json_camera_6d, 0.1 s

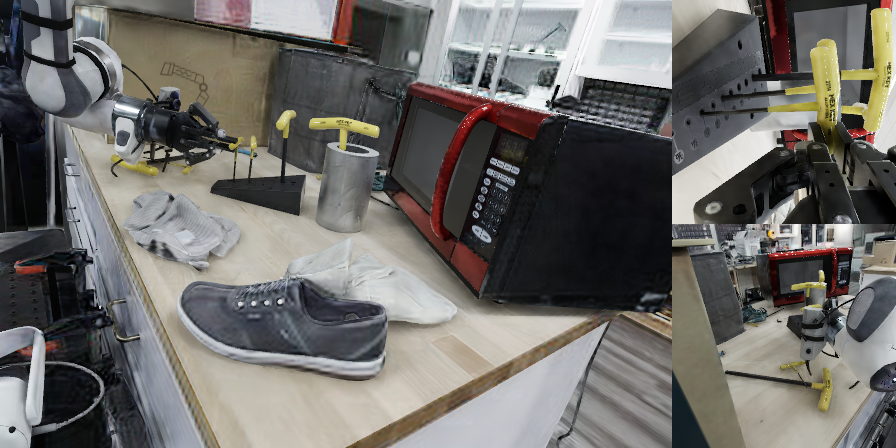R -214 -161 825, 97 24 5, 24 -85 -46, 13. Camera 306, 17 -91 -37
{"arm": {"position": [-0.214, -0.161, 0.825], "rotation": [0.067, -0.461, 0.885, 0.237, -0.854, -0.463], "gripper": 0.013}}

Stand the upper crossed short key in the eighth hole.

{"arm": {"position": [-0.214, -0.161, 0.825], "rotation": [0.067, -0.461, 0.885, 0.237, -0.854, -0.463], "gripper": 0.027}}
